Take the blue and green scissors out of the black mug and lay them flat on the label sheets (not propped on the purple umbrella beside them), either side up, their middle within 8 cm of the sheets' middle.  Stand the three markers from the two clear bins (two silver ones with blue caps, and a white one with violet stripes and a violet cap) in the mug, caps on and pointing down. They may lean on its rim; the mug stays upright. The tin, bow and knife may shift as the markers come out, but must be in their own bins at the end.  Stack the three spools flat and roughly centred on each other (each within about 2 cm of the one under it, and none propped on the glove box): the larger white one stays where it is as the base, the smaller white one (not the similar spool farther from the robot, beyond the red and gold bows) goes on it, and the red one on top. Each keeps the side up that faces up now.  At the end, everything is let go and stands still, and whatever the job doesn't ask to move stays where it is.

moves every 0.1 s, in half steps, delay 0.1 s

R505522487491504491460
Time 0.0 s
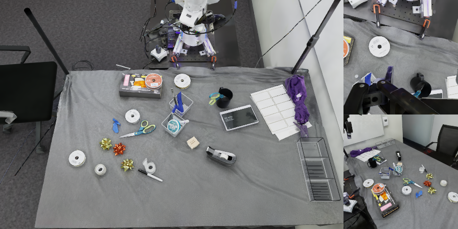C563 R532738484514596525596481520088e530668585

R511542473485510481460
R517574454472516466460
R520596442464520455460
R525618431454526442460
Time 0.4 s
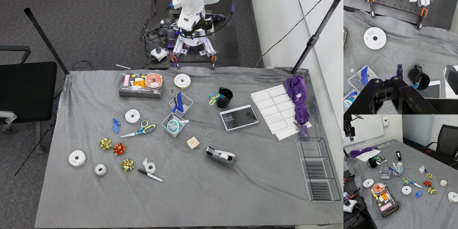C563 R533744478523596517595474517059e529668585

R529630426450528435468
R532638424448530429478
R534640420448530429488
R534642415452528428500
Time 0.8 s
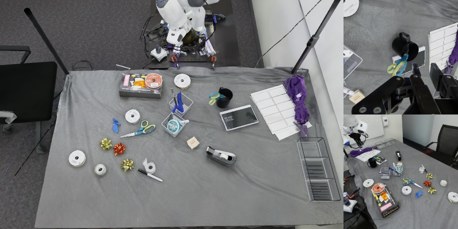C563 R537763466555583490583447514022e524668583

R530646411456528430500
R524646408461524437500
R515650402464524445500e611504135
R510640405470518460500e658540126
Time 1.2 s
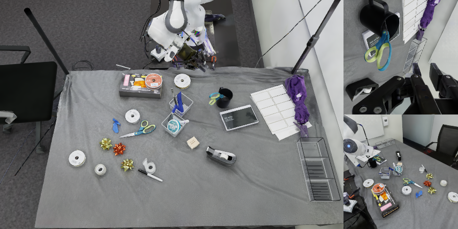C563 R545780457580548465557420518021e516667563

R502632401472514471500e672580138
R499622415481508487500e647592204
R499626442492502499500e613596270
R498604472
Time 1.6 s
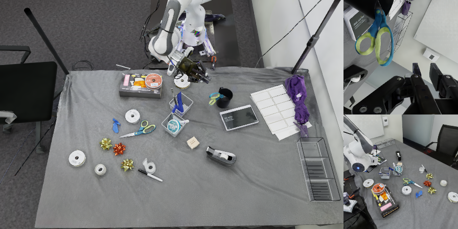C563 R549790446584526452542413526021e531669527

R495556479
R492516479
R490492478494502499500
R492486481493502497500
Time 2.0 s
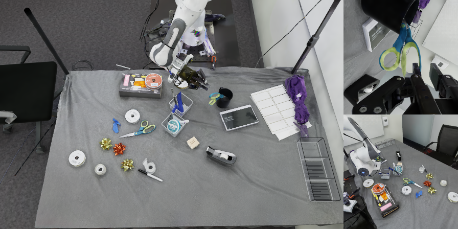C563 R549802445584530455544414525021e539678511

R494486485495502496500
R496490488
R500496493
hold
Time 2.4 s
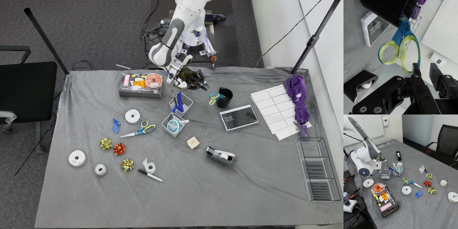C563 R548800443584528453543414526021e539678511

hold
hold
hold
hold
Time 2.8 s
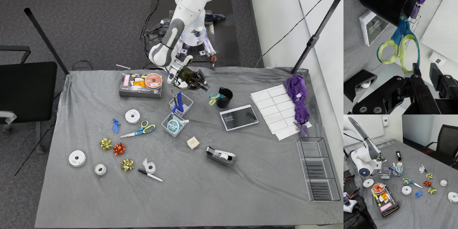C563 R548800443584527453543414527021e539678511

hold
R511506502501502502500
R523512501
R539520500
R552528501501502502500
R555532498
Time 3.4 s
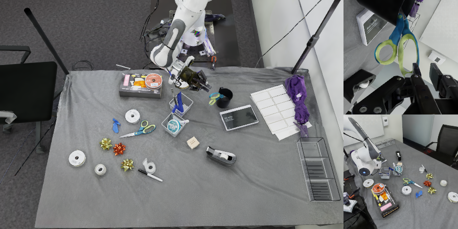C563 R551800442584526452542413527021e539678510

R553534495503502505500
R543528492505502507500
R534522489503502508500
R522516490502502506500
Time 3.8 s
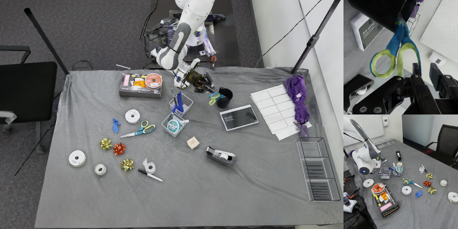C563 R559803440584525452542413527021e542679509

R513512491
R507512495
R503512498503500505500
R502512499503500505500
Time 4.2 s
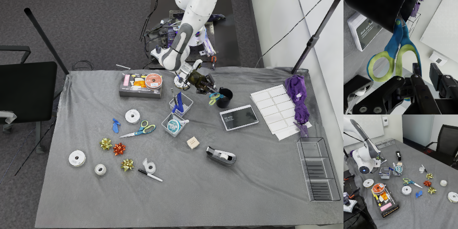C563 R561804439583525451542413527021e544680509

R502512499503498505500
R502512499503498505500
R502512499503498505500
R503512500503498505500
R504508502
R503504500
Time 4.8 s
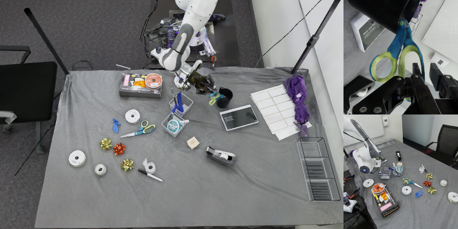C563 R561805438583527451543414526021e544680508

hold
hold
R497498500
hold
hold
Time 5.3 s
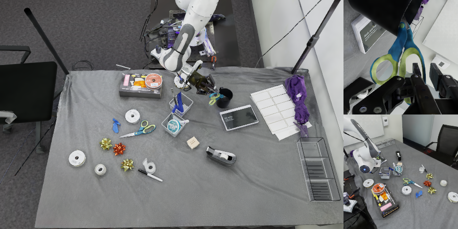C563 R561805438583528452544414526021e545680508

hold
hold
hold
R501498502500500500479
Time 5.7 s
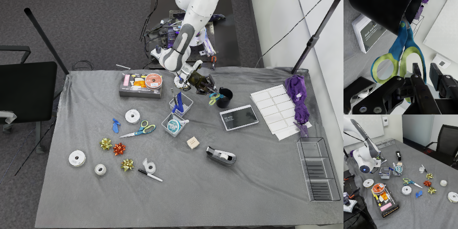C563 R561805438583528452544414526021e545680509

R501498502500500500479
R501498502500500500483
R501498502500500500493
R501498502500500500495
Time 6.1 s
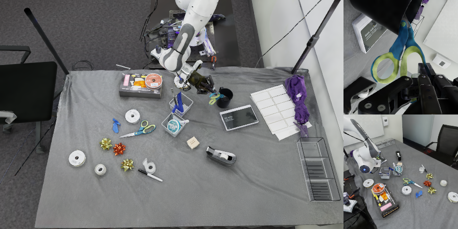C563 R561805438583528452544414525005e545680509

R501498502500500500495
R501498502500500500495
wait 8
R498484501
R496470501
R490440500
R484414501
R488384504495498503495
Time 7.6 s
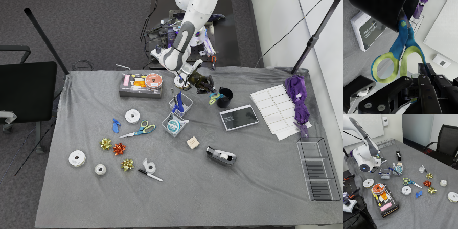C563 R560803438583529452545414525005e543677512

R496362505489498508495
R525354512475492520495
R553350519464488532495
R594366530448480548495
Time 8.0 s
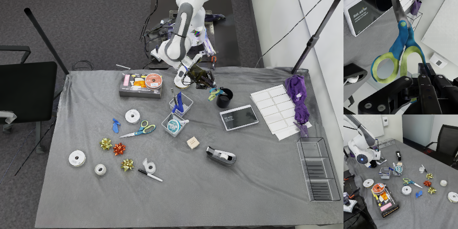C563 R559788436581535452552420530005e534668531

R627382538436472562495
R652412547429462574495
R662438548428456582495
R665472544429452586495
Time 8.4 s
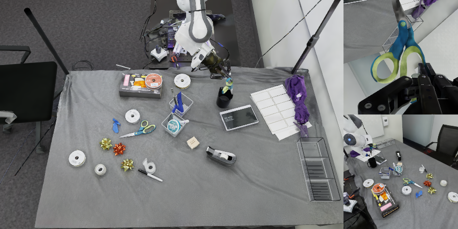C563 R578772439574546451567451556005e520664555

R666496538432448591495
R656528525435444592495
R652550511439440594495
R637590497444436595495
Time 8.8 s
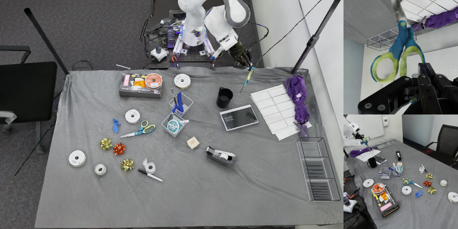C563 R602769449563560451559503580005e525664558

R627622490454430598495
R590610479472448571495
R558584472485468545495
R530552469492484523495
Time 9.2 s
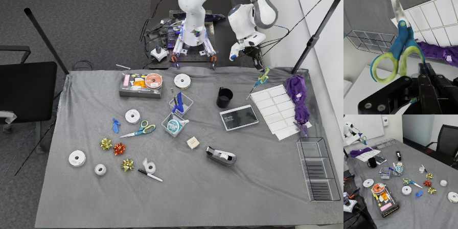C563 R618780452551573453526539589005e542664549

R511524470494492512495
R507508475495494506495
R508504480495496503495
R507506483
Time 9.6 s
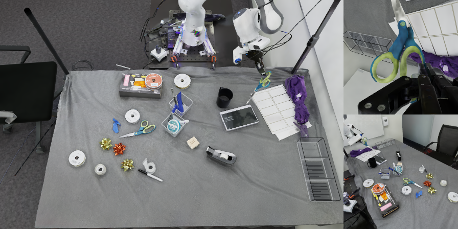C563 R619783450548575454519542589005e548665544

R505510489
R505512497
R506510501
R505504504
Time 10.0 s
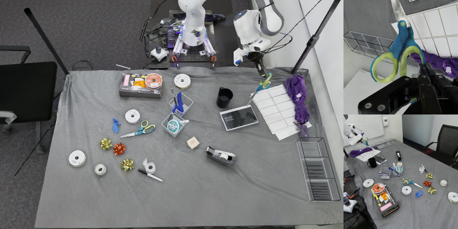C563 R620784448547575453519543588005e549666543

R502498503
R501496502
R498494501
R498496501
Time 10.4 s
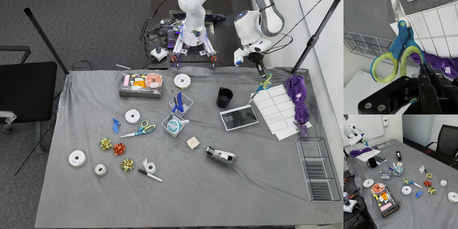C563 R620785448547575454520542589005e550666542

R500496503
R500496503
R500496503
R500496503
R500496503
R500496503
R500496503
R500498503
hold
R498502504
R498502504
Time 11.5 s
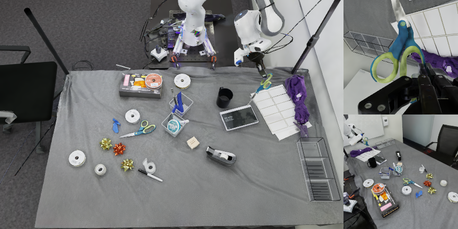C563 R620784448547575454520542588005e549666542

R498502504
R500502503e498500501
R501502502497494502495e500500500
R503500498497494502495e502500499
R505500494496492505495e503502498
R506500488496490505495e507502495
R510500483496490505495e510504493
R513502481498492504495e512504489
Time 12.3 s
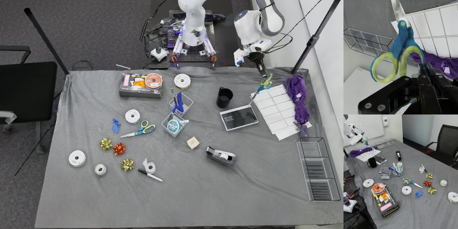C563 R621784447548575454515545588005e549666542

R516506477501494504495e515506487
R519508475502494506495e520508483
R522512472505496504495e525510480
R528518473510504500495e530512477
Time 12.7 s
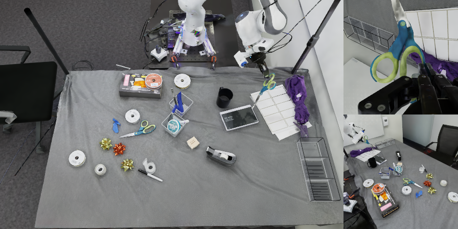C563 R622782445549575455500552585005e550666542

R531520471515510497495e533512474
R537520469518512497495e537514472
R542520466518514497495e540516470
R549520466516514499495e543518467
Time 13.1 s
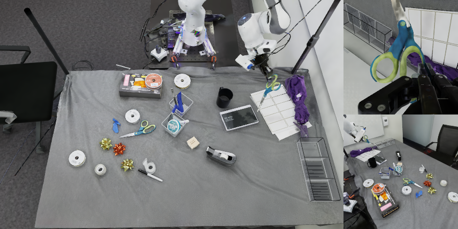C563 R625783443549576458485555582005e551666541

R553522468517514500495e545520466
R557526470517514500495e546520465
R559528473518514502495e546522465
R562532476517514503495e549524466
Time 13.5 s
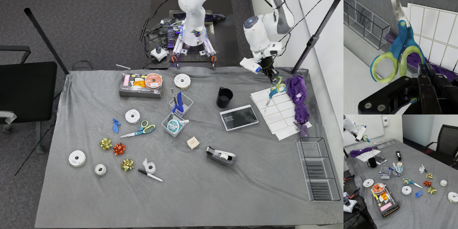C563 R630784441548579462473555579005e554668538

R564534480516514506495e549524466
R565538484516514506495e549526466
R564540487516514509495e550526467
R562544491516514509495e550528467
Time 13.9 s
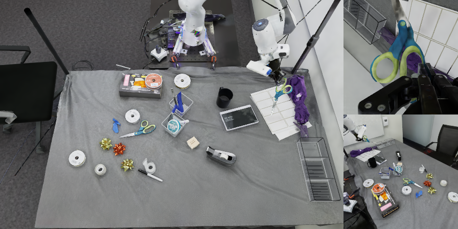C563 R637787440545583466459552575005e558669536

R559546493514516510495e550528467
R557550497512516511495e549530468
R555554498511516512495e550530470
R553558502511518512495e550532470
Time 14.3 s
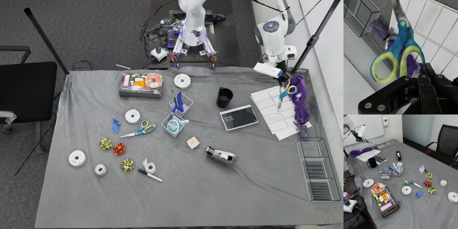C563 R643792442539587470445548568005e562672533

R548560503509518513495e551532472
R545562505508520514495e551534472
R541564506505520514495e549534473
R537564508502520513495e549534473
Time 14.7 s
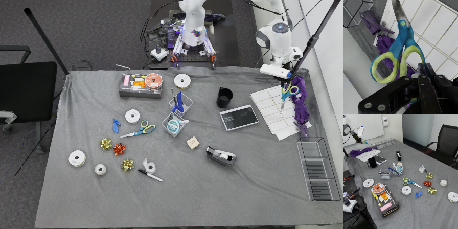C563 R648799445531591472432542561005e566674530

R533566509500520514495e549534476
R529566507499522513495e547536477
R526566506498522511495e548536478
R522564504495524511495e547536480
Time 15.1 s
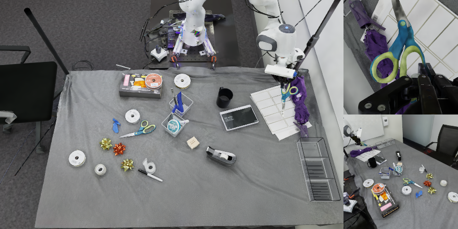C563 R650806449523593471422535552005e569677528

R518564505494524509495e547536480
R517564503491524509495e545536481
R514562502492524506495e545536484
R513560501491524504495e543536485
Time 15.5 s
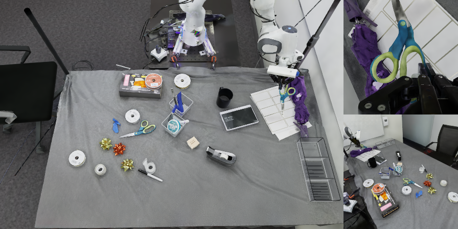C563 R650813452515593468415529543005e573680526

R512558499490524502495e543536485
R510556498488524501495e541534486
R510552498490526500495e540534487
R511550495489526498495e538534488
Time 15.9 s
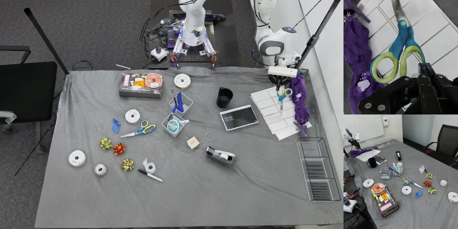C563 R649820453510592463409524535005e576682524

R511546495489526495495e538532491
R511544495490526492495e536532492
R510542493490526490495e534530493
R510538493490528490495e531528493
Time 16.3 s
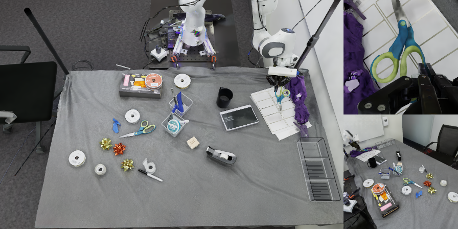C563 R648824454507591459406520528005e578684523

R511536492492528489495e531528493
R514532492494530487495e530526494
R515528494494532485495e528524495
R517524493496532483495e527522496
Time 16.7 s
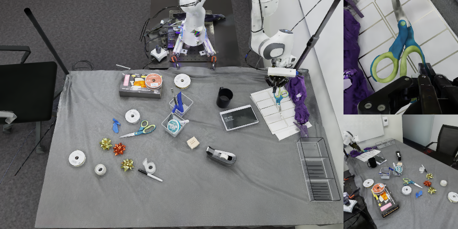C563 R647827454506590456405518524005e579685523

R517522493496534483495e525520497
R517520493497534482495
R517520496497534482495
R517520496499534481495
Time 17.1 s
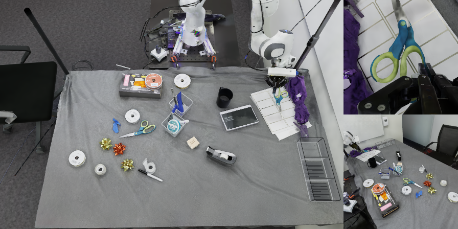C563 R647827454506589455404518523005e580686523

R515518497499536481495
R510514498502536482495
R508508497502534482495
R503502498502532482495
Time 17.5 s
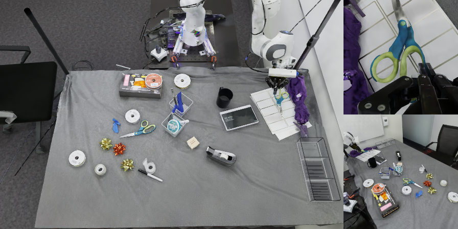C563 R649830453506589454405519524005e582688522

R499498498501530484495
R498496501502528486495
R498496504504522488495
R498496504503518491495
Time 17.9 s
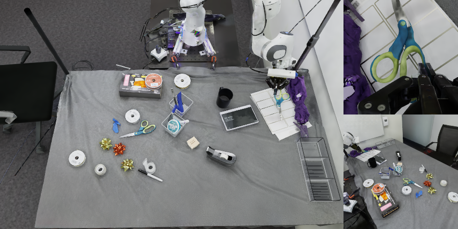C563 R649830453506588453407522530005e583689522

R498496504501514492495
R498496504503512493495
R498496504502506496495
R498496504
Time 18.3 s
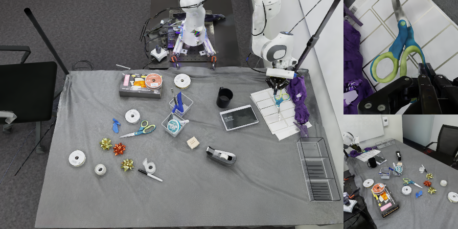C563 R649830453506588453410525536005e583689522

R498496504
R498496504
R498496504
R496498505
R496500505
